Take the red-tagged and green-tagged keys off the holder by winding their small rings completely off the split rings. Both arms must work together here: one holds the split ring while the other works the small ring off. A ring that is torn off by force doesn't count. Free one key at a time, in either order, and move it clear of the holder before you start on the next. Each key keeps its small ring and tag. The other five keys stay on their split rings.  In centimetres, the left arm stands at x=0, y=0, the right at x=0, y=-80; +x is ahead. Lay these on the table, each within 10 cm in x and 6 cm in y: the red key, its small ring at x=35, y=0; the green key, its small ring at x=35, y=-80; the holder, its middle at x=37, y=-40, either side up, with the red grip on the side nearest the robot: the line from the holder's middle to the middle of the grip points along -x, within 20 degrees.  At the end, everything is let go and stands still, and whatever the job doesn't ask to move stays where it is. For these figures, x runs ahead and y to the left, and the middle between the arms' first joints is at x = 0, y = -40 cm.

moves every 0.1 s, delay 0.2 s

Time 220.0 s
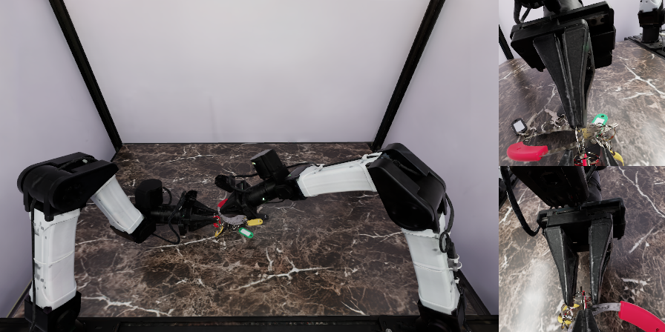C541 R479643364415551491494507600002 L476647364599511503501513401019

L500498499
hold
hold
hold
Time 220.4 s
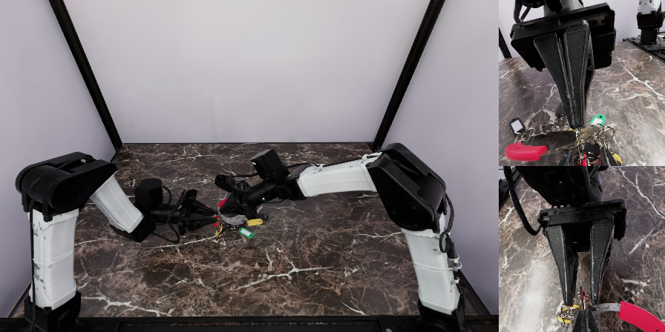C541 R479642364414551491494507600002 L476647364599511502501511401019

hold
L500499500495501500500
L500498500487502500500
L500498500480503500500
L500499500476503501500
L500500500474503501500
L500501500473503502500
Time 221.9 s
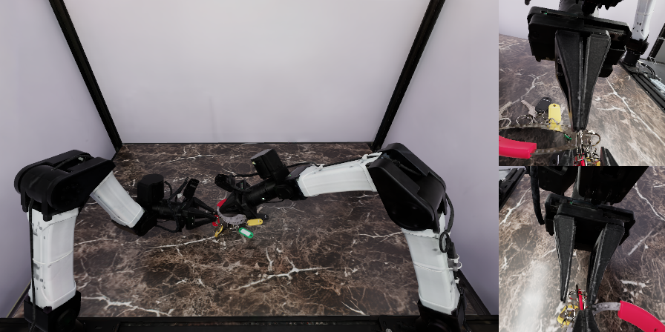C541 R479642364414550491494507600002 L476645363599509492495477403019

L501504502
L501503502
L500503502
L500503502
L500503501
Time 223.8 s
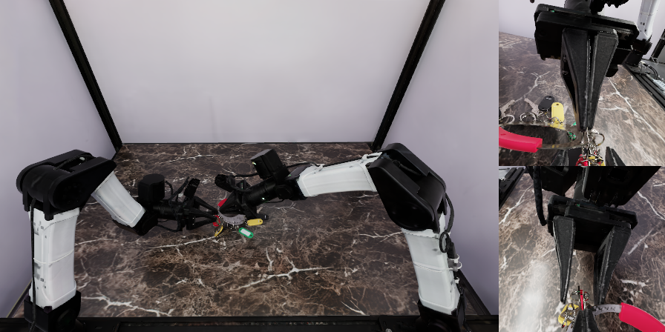C541 R479642364414551492494507600002 L476646364599510493496476403028

hold
L499499498
hold
L499500498
L500500498
L500500498
L500500498
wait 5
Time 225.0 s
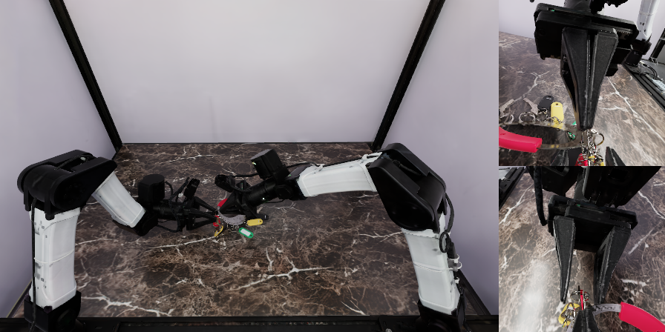C541 R479642364414551491494507600002 L476646364599509493496475403028

hold
L500500500508498500500
L500500500515496500500
L499500501522495500500
L500498505528493500500
L501495508531492500500
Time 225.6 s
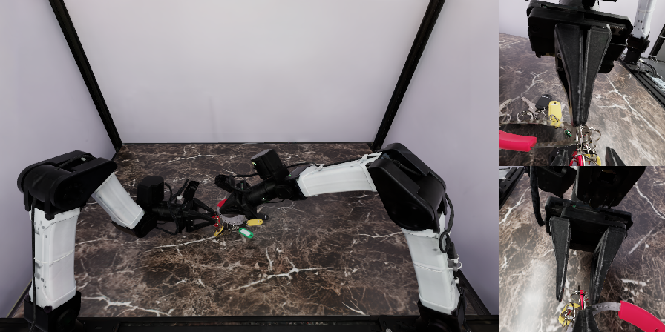C541 R479642364414551491494507600002 L475647362599510493495479402028

L502494508533491499500
L503492508534491499500
L503490508535491499500
L503490509535491499500
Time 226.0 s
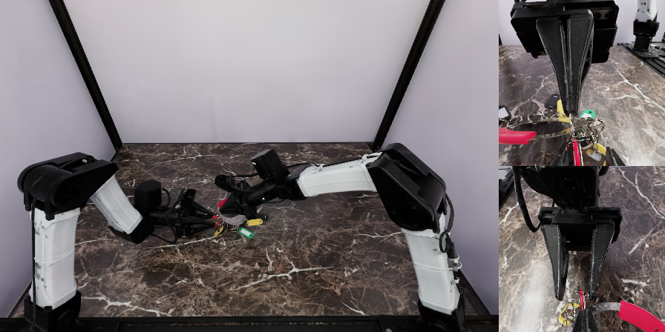C541 R479642364414551491494507600002 L474649362599511500500500400028

L503490508535492499500
L504490508527493498500
L504492507519495499500
L503495507512496499500
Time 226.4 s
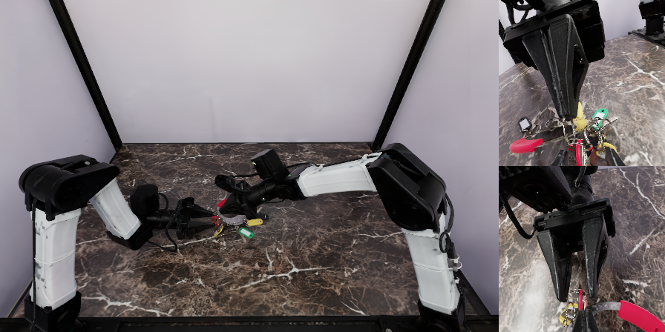C541 R479642364414551491494507600002 L474648363599510508505526404028

L502498506507496500500
L501499506505496500500
L501500506503496501500
L501501505502497501500
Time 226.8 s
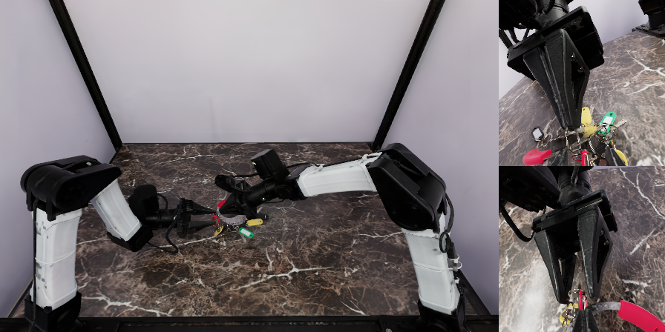C541 R479642364414551491494507600002 L475646363599507510507537407028

L501501503
L501501503
L500501502
hold
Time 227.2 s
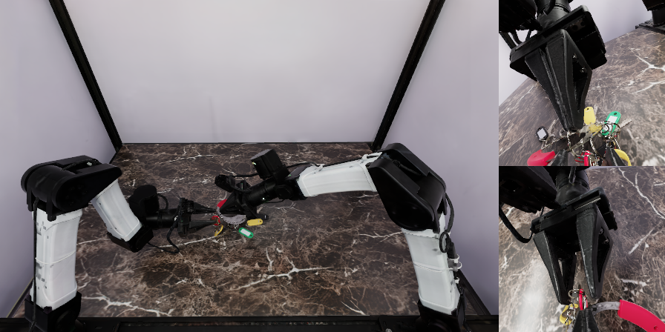C541 R479642364414551491494507600002 L475646364599507512508540409028

hold
hold
hold
hold
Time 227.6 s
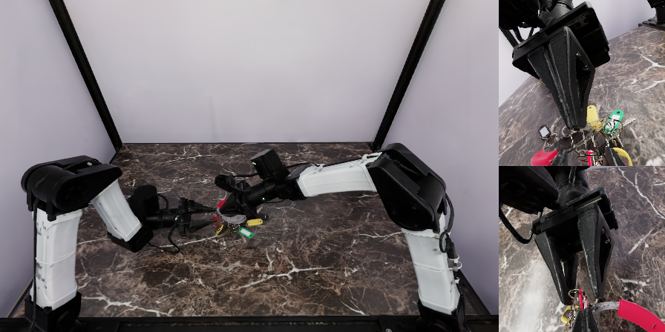C541 R479642364414551491494507600002 L475646364599508514510540409028

hold
hold
hold
hold
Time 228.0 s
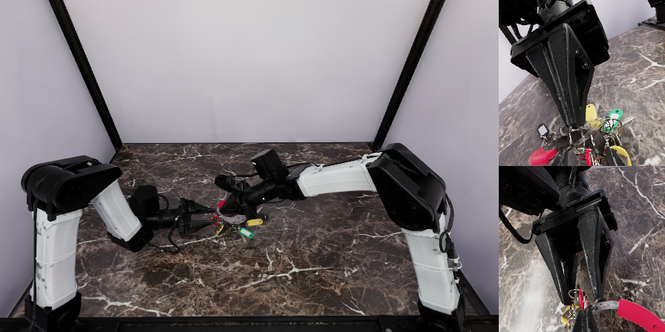C541 R479642364414551491494507600002 L475647364599508514509539408028

L500497499498504501500
L500496498495507502500
L500494497492509503500
L501489497492511503500
L499489497495509502500
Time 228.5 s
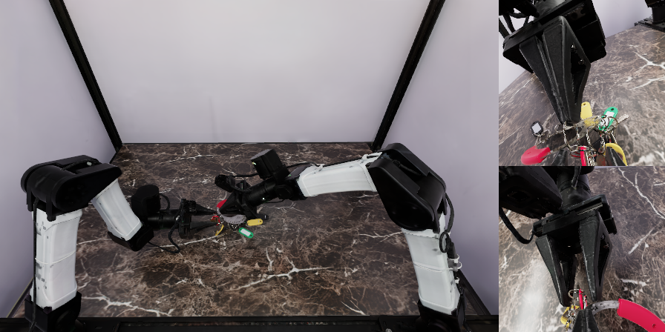C541 R479642364414551491494507600002 L476648364599511509505534406028

L498492498497506501500
L497496497498504500500
L498496498499503499500
L498494499
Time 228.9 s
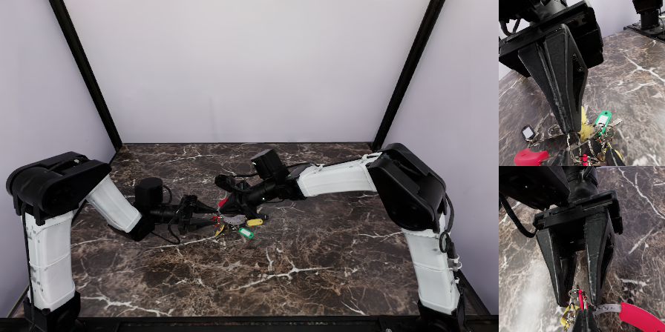C541 R479642364414551491494507600002 L476647363599514503499528404028

L498493500
L499494501
L499494501
L500495501
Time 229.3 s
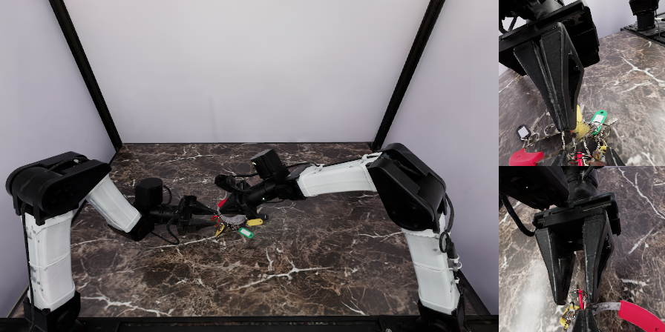C541 R479642364414551491494507600002 L476647363599513502498528404028

L500496501
L500497501
hold
hold
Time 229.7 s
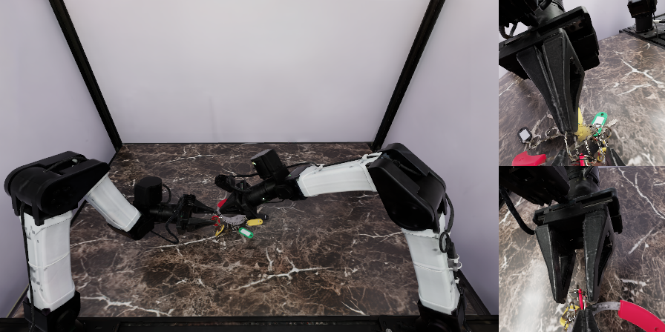C541 R479642364414551491494507600002 L476646363599513501497528404028

hold
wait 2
L500500501501500501495
L499500501501500501495
L499500501500500500495
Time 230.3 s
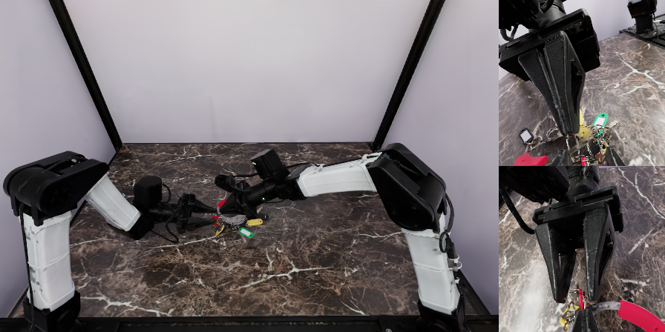C541 R479642364414551491494507600002 L476645363599512501497529404026

L499501500500500500495
L499502500500500500495
L500502500500500500495
L500502499500500500495
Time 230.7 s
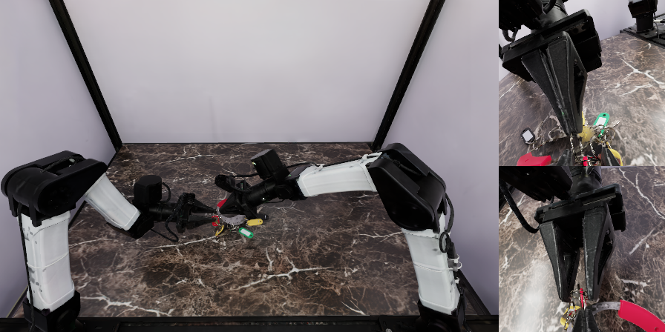C541 R479642364414551491494507600002 L475645363599513501497529404020

L500502499500500500495
L500502499500500500495
L500501499500500500509
hold
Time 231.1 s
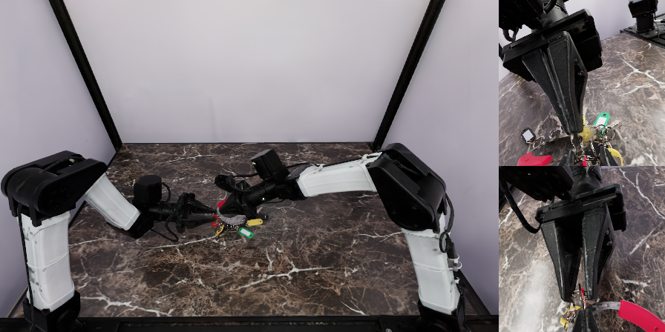C541 R479642364414551491494507600002 L475645363599513501497529404019

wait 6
L500502499492501502500
L500502500483502503500
L500502500475503505500
L500501500469504506500
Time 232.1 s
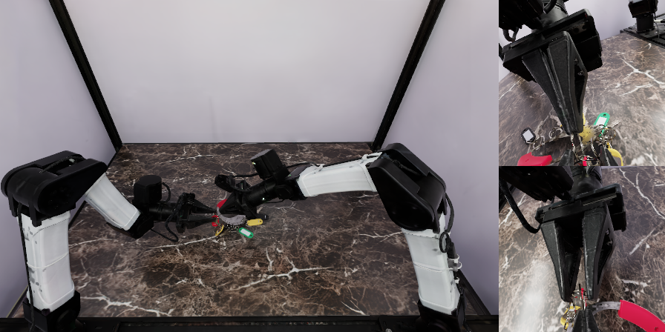C541 R479642364414551491494507600002 L475645363599513501497528404019

L499501499465504506500
L499500498464503507500
L498499498463503506500
L498499498462503507500
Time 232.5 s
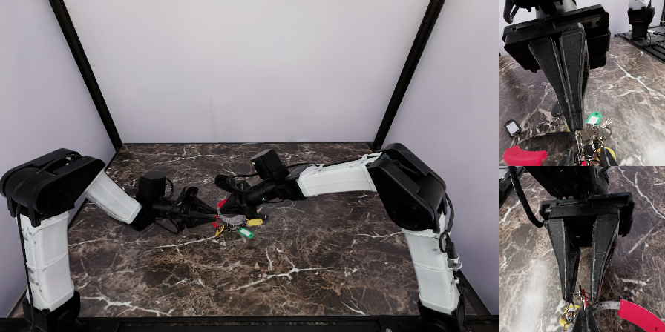C541 R479643364414551492494507600002 L476646364599516495493508401019

L498498498462502507500
L498498498462502507500
L498498497462502506500
L498498498462502506500
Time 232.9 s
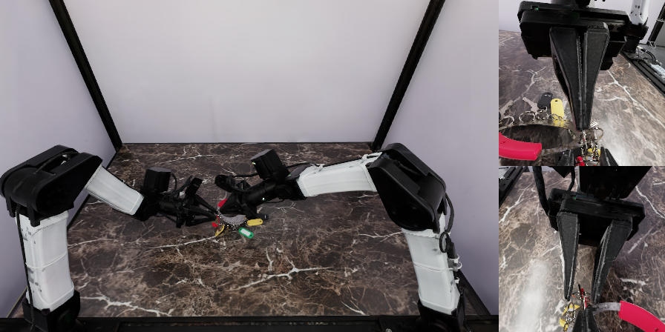C541 R479643364415551492495507600002 L476646364598517487491479403019

L498499498461502505500
L498499498461503505500
L498499497470502503500
L498499497478502502500
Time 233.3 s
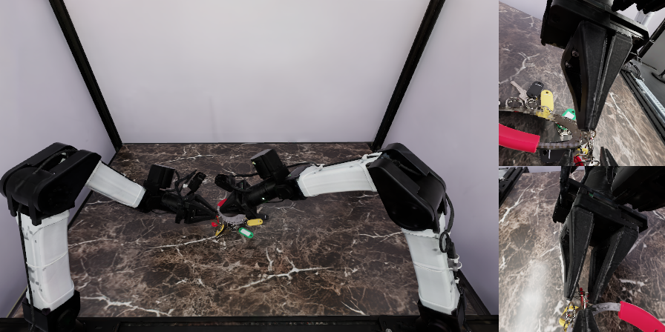C541 R479642364414551492495506600002 L475646364597517481492452413019

L498499497485501501500
L498499497489501501500
L498499498491501501500
L498499498492501501500
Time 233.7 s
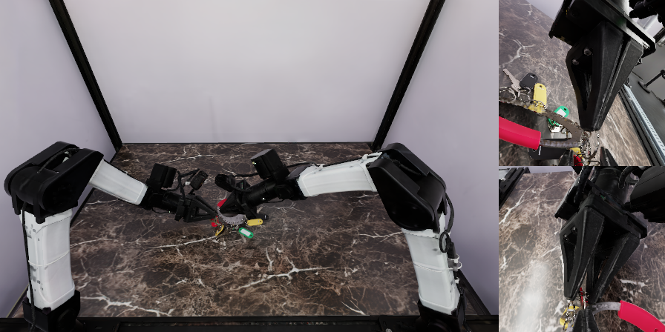C541 R479642364414551492494507600002 L475646364596516478492439421019

L499499499493501501500
L499500499495501500500
L499500500497500500500
hold
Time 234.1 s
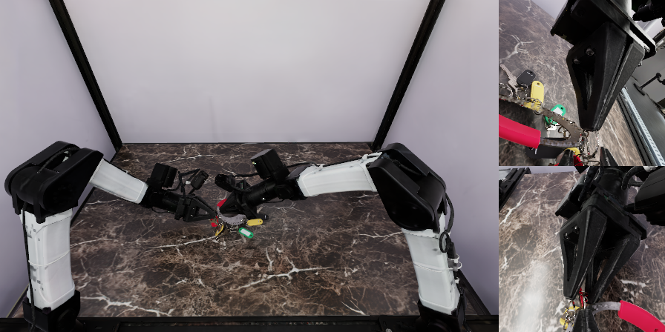C541 R479642364414550491494507600002 L475645363596515477492434425019

hold
hold
hold
L500501501504499500500
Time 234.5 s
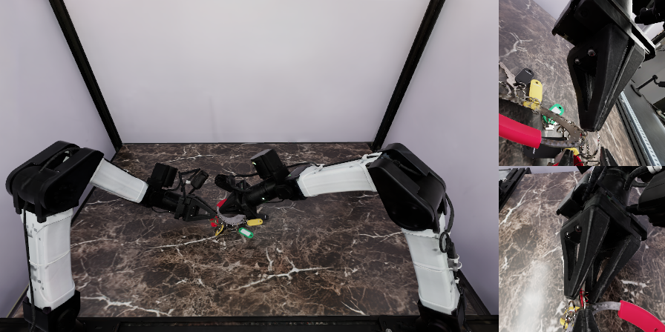C541 R479642364414550491494507600002 L475645363596515476492433427019

L500502502508498500500
L500502503511497501500
L500502504513496501500
L500502505515495502500
L500500506518495502500
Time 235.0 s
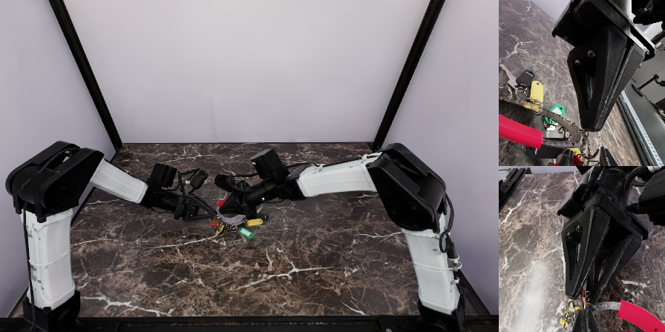C541 R479642364414550491494507600002 L475646363596515477492434425019

L501498506516495502500
L501498506514495503500
L501498506511496503500
L501498506510496503500
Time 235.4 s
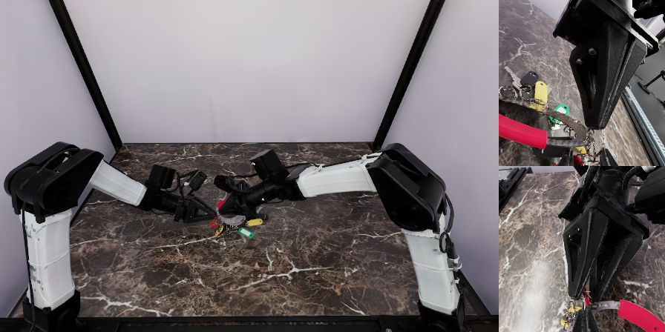C541 R479642363414551491493507600002 L475646364596516479493439421019

L501498505509497503500
L501497505508497503500
L501497504507497502500
L501497503506498501500
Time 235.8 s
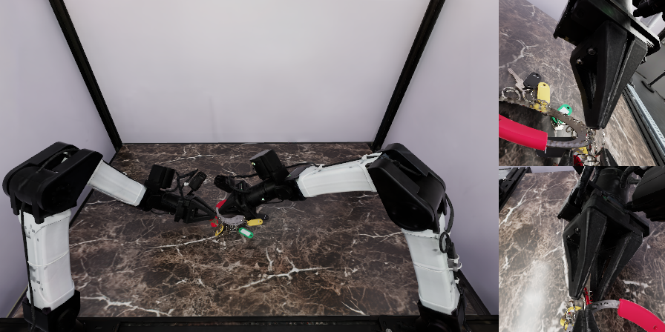C541 R479642363414551491494507600002 L475646364597517481494442419019

L502498502504499501500
L502498502
L502498502
L501498502
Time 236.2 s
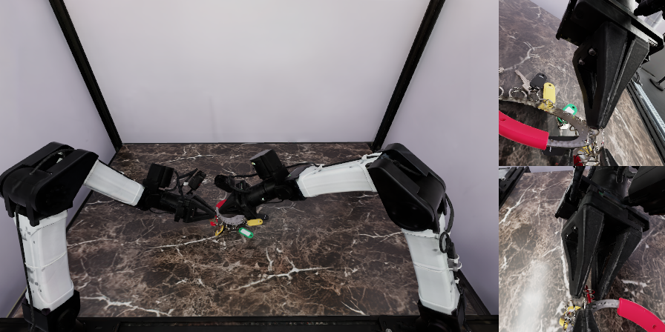C541 R479642364414551492494507600002 L474646365597520484497446416019

L501498502
L501498502
L501498502
L501498502
L501498502
L501498502
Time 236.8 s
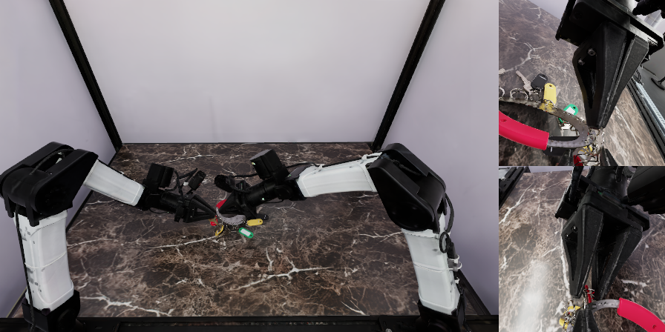C541 R479642364414551492494507600002 L474646365597521484497446416019

hold
hold
hold
hold
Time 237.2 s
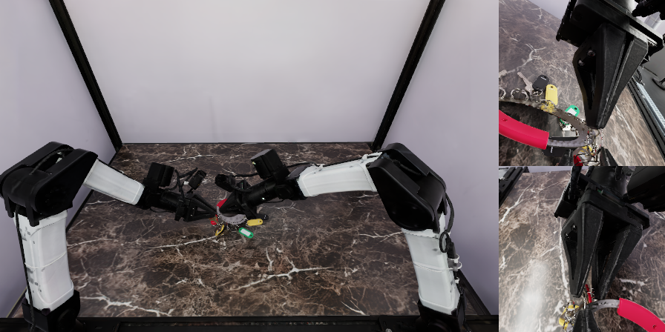C541 R479642364414551492495507600002 L474646365597521484498447415019

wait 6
L497500499
L494500499
L494500499
L492500498
L489500498
L490500498
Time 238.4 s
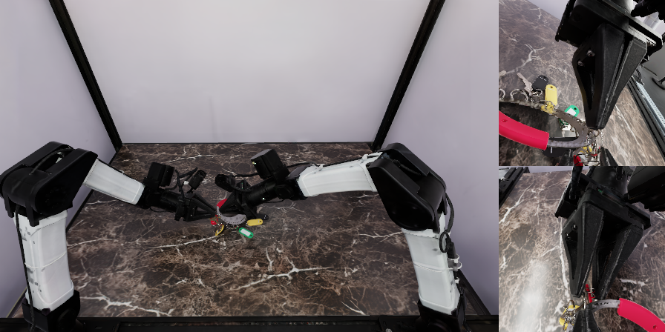C541 R479642364414551492494507600002 L474646365596521484497447415019

L491500499
L494500498
R500501504 L496500495
R500501504502502499500 L497500495
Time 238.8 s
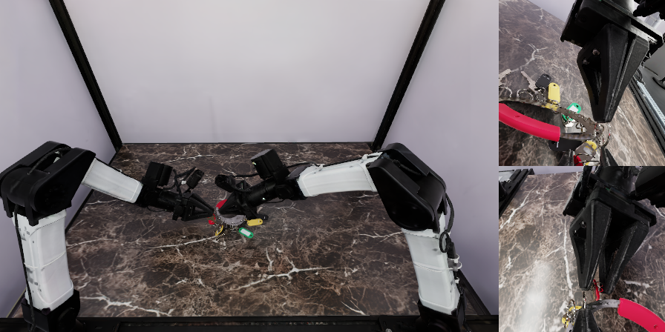C541 R479642363414550489492508599002 L473646366597521485498448415019

R500501504502502499500 L496500494
R500501504502502499500 L497500495
R500501504 L497500495
R500501504 L498501495
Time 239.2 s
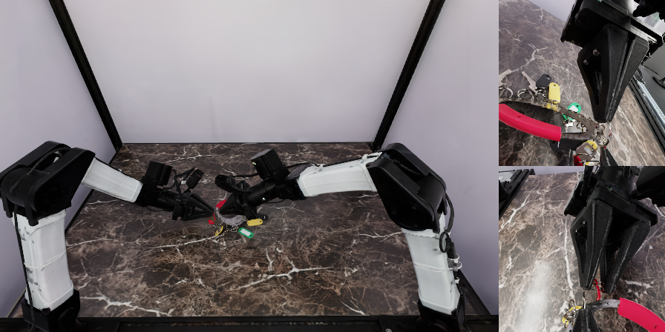C541 R479642363414550489492508599002 L472646366597521485498448415019

R501501504 L499501495
R501500503 L499501495
R501500502 L499501496
L499502497
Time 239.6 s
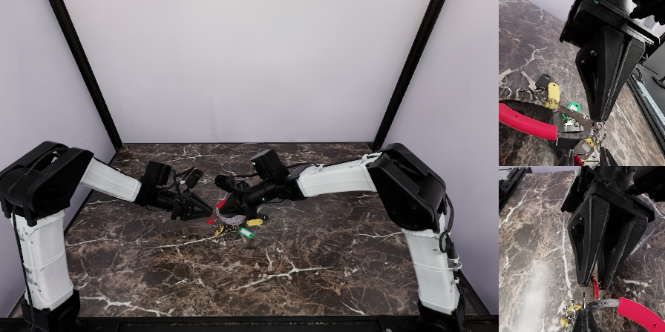C541 R479642364414551491494507600002 L472645366597521484498448415019

hold
hold
hold
hold
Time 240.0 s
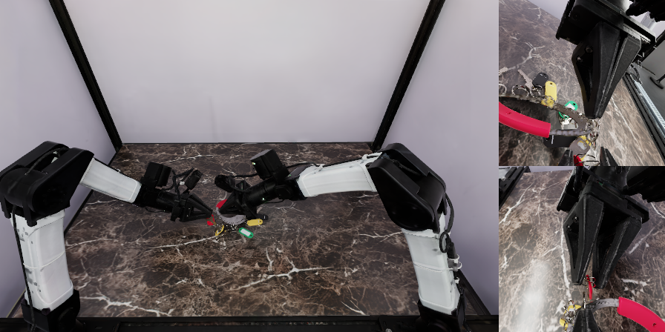C541 R479643364414551491494507600002 L472646365597520484497447415019

L491498501502493502500
L482495501505486505500
L475491502507479507500
L475487511511475509500
L477489517512473511500
L478495519511472512500
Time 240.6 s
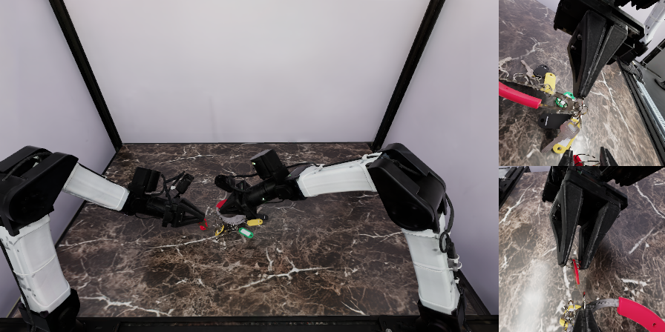C541 R479643364414551491494507600002 L466644361597523493506448415019

L480500519509470513500
L481501520508469513500
L482502521507469513500
L482501523506468513500
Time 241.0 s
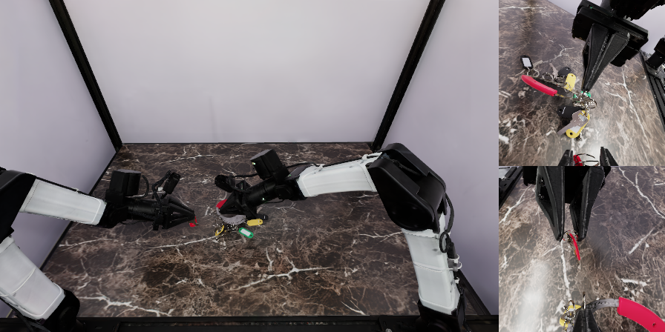C541 R479643364414551491494507600002 L459641360594532516529458414019

L482501523505468513500
L481502523504468512500
L475503526502467512500
L471506527499466512500
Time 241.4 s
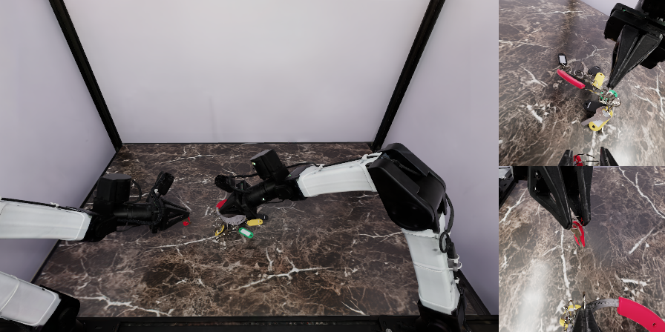C541 R479643364415551491494507600002 L454640363581540542555470422019

L464507528496466513500
L460507528495466512500
L454505530494467512500
L450501534494467511500
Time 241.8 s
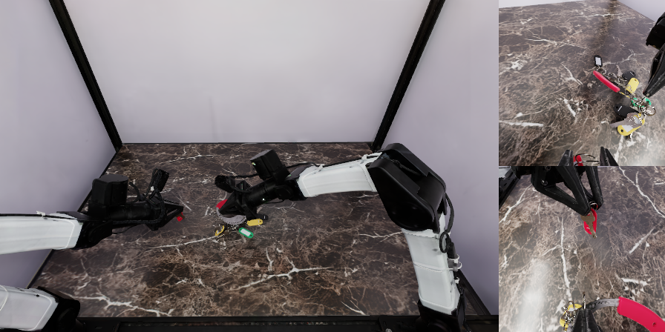C541 R479643364415551491494507600002 L448641367566547558573476436019

L461496531496474508500
R495503502500499498500 L459493532497475507500
R490506504501499496500 L458493531497476506500
R489507505501499496500 L458492530497477506500
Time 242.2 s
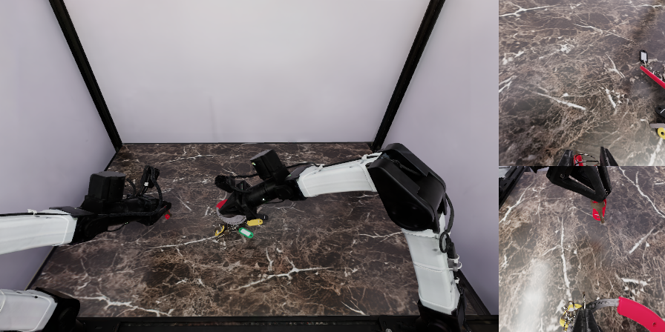C541 R479643364415551491494507600002 L437643372548558567587480455019

R486512508501499494500 L455493532496477506500
R486522507500499491500 L454496531495477507500
R488527507499499490500 L456499529494478507500
R489530506498499489500 L453501527494478507500
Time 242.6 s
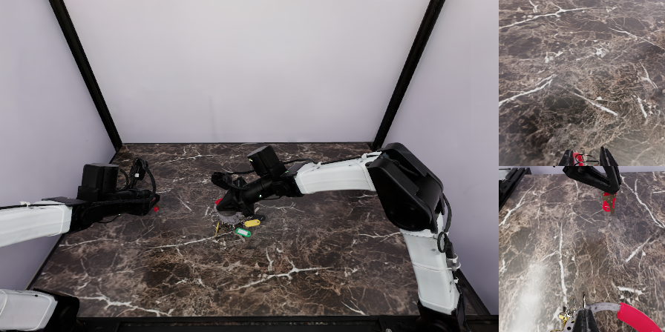C541 R476640365415551491492504600002 L427641377534562571594482471019

R491530506498499488499 L451503526494479507500
R492529506498500488500 L453503525495480507500
R493531506499500487500 L452508522494482508500
R493533504498500486500 L453513518494483510500
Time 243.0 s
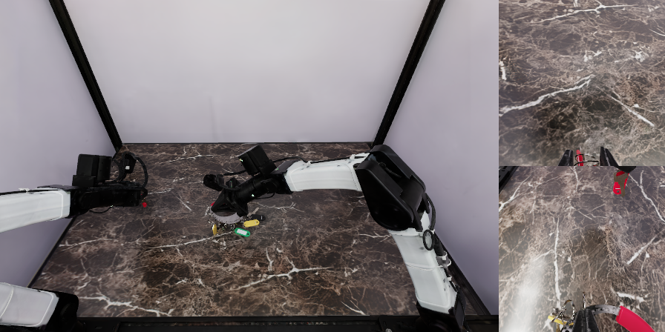C541 R472644366418556490490503599002 L415642383520568570598485487019

R494532504498500487500 L456514516494485510500
R495533504498500486500 L465522506495491511500
R496533503498500486500 L475525499496496512500
R496532504498500487500 L482527495498499511500
